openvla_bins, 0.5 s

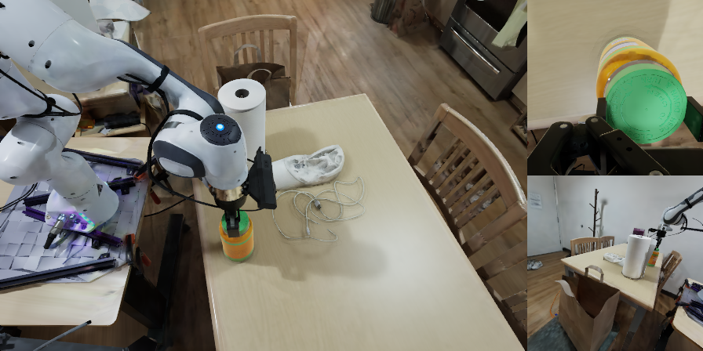R -75 116 846, 0 57 82, 10 82 -57, 69. Camera 938, -1 -57 -82

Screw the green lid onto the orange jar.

128 118 114 128 128 128 83
